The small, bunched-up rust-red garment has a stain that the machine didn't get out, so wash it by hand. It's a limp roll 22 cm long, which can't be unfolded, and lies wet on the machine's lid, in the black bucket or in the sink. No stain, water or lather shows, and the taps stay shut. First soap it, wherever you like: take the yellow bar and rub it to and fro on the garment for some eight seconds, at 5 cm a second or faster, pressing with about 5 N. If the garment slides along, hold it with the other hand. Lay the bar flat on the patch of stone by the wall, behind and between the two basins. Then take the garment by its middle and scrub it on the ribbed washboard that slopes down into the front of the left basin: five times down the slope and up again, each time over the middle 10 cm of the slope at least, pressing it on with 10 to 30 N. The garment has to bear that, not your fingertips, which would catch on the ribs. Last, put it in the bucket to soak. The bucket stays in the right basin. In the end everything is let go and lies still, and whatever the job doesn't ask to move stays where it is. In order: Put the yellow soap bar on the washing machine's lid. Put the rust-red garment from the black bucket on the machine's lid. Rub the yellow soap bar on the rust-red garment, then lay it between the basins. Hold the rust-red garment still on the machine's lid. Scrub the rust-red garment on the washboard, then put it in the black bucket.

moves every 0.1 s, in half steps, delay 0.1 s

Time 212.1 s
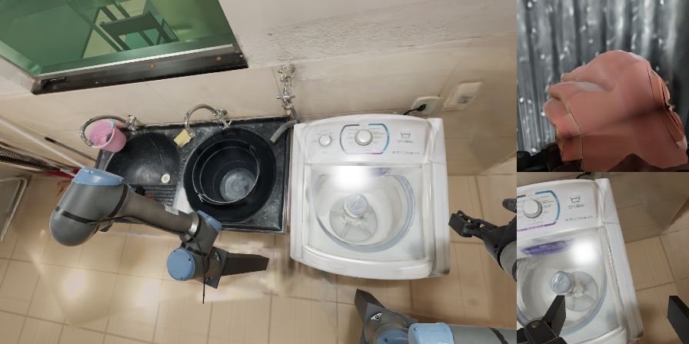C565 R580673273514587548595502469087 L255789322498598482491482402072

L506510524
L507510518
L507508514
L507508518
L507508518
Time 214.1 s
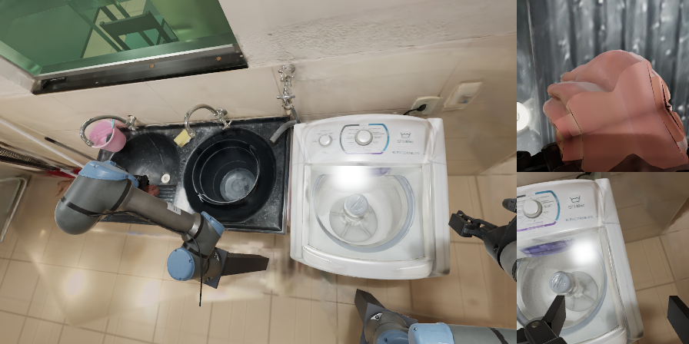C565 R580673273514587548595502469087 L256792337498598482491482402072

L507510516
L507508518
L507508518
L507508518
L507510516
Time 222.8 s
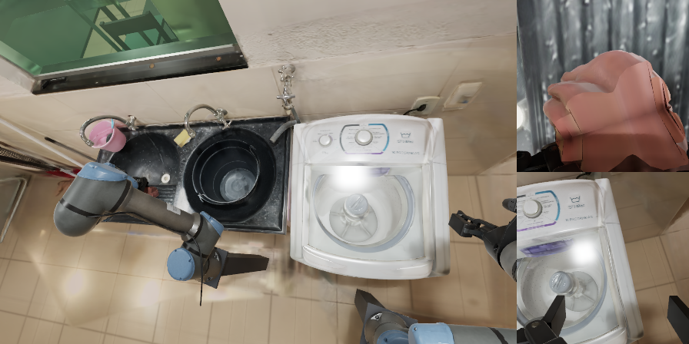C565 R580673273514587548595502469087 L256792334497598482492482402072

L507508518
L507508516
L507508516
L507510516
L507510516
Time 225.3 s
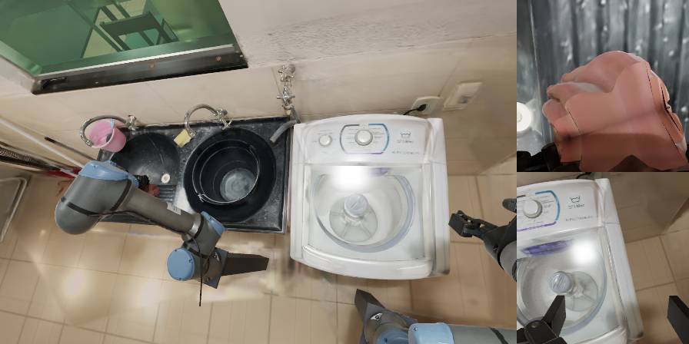C565 R580673273514587548595502469087 L256793337498599483491483402072

L501496460
L502496462
L500496466
L500498468
L500498470
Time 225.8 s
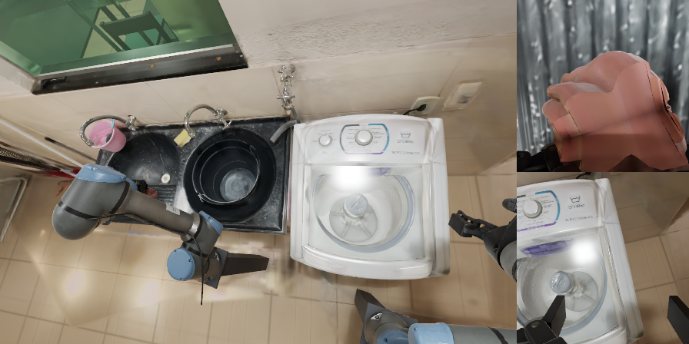C565 R580673273514587548595502469087 L256791330498599483491483402072

L502498472
L502498474
L503500480
L501500482
L501500482
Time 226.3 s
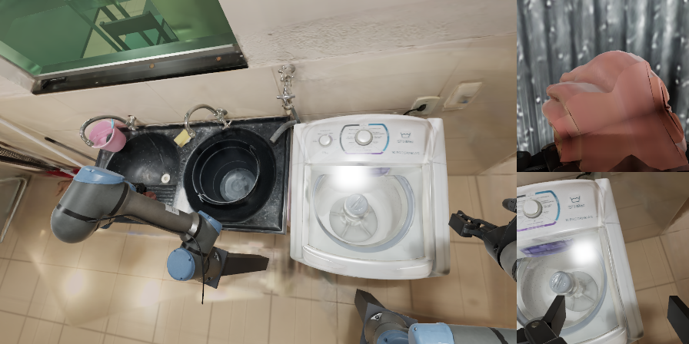C565 R580673273514587548595502469087 L256790326498599483491483402072

L501500480
L503500482
L503500482
L503500484
L503502486
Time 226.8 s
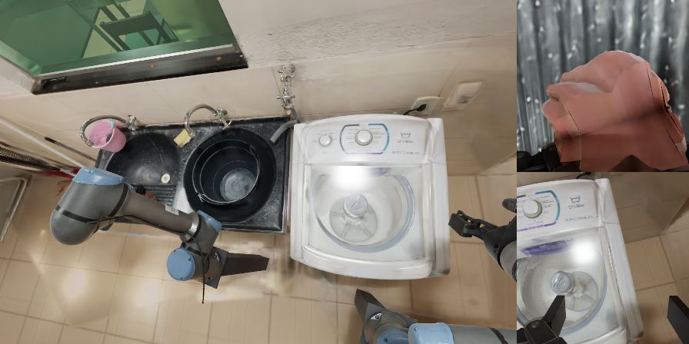C565 R580673273514587548595502469087 L255789324498599483491483402072

L501502486
L501502486
L501500486
L503500488
L503500488
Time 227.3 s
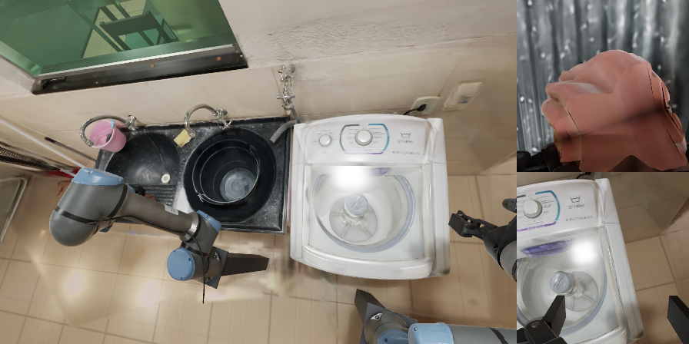C565 R580673273514587548595502469087 L255789322498599483491483402072

L503502488
L503502488
L503502488
L503500488
L503500488
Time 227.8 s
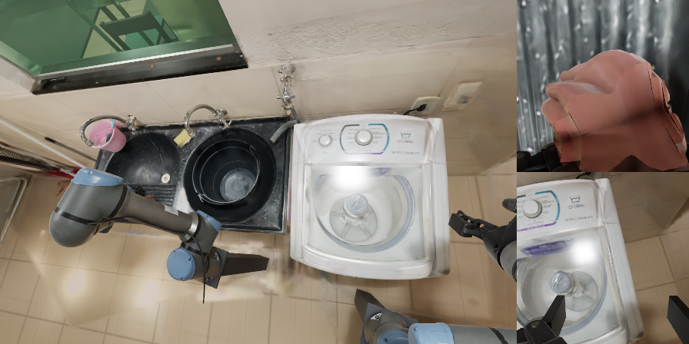C565 R580673273514587548595502469087 L255789321498599483491483402072

L503500488
L503502488
L501502490
L501502492
L502502494
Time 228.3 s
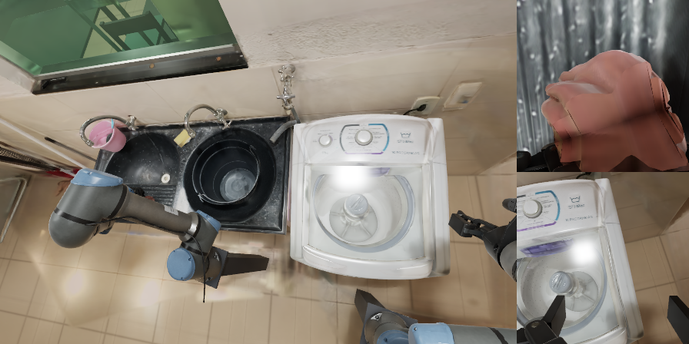C565 R580673273514587548595502469087 L255788320498599483491483402072

L502502494
L502502494
L502502494
L502502496
L502502496
L504502496
L504502496
L502502496
L502502496
L504502496
L504504500
L504504506
L505506512
L505508516
L505508516
L507508516
L507508516
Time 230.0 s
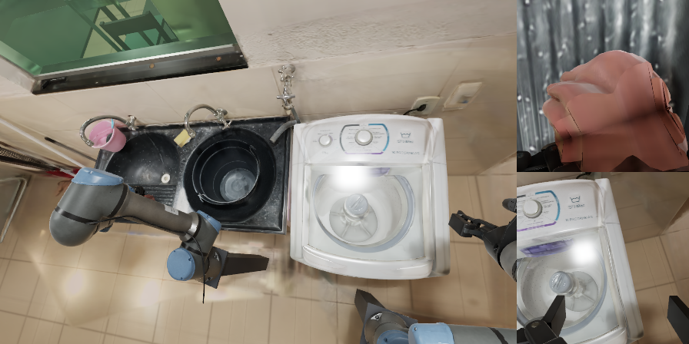C565 R580673273514587548595502469087 L255789322498598482492482402072

L507508518
L507510518
L507510518
L507508516
L507508516
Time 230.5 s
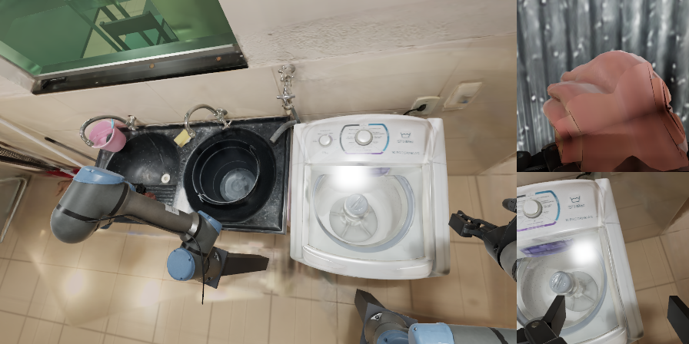C565 R580673273514587548595502469087 L255790326497598482492482402072

L509508515
L507510518
L507510518
L507510516
L509508515
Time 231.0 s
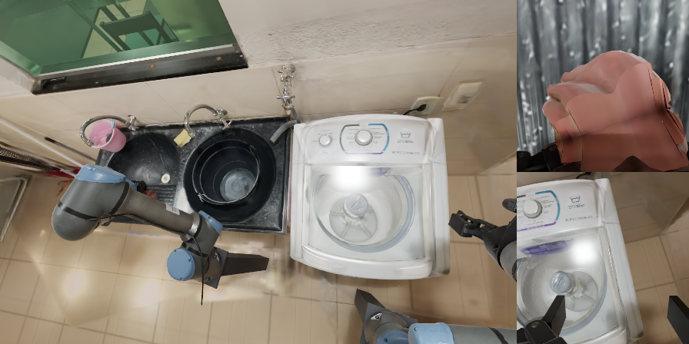C565 R580673273514587548595502469087 L255791329497598482492482402072

L509508515
L509510517
L507510516
L507510518
L507508516
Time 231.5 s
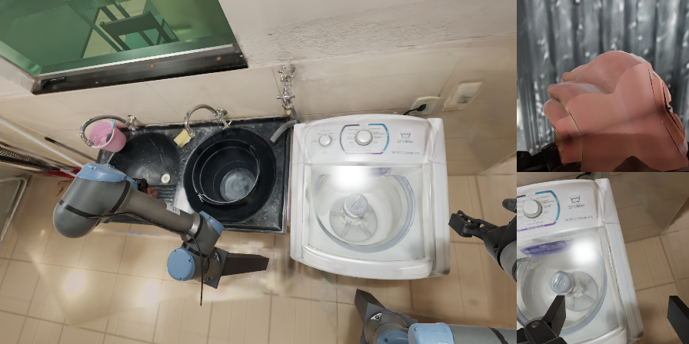C565 R580673273514587548595502469087 L256792332497598482492482402072

L507510518
L507508516
L507508516
L509508515
L507510516
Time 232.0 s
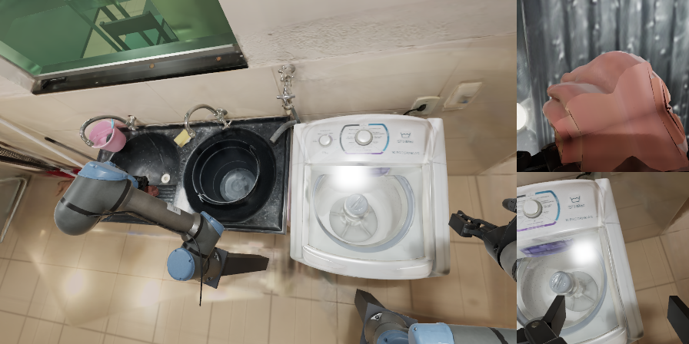C565 R580673273514587548595502469087 L256792336498598482491482402072

L507510518
L507510516
L509510517
L509508515
L509508517
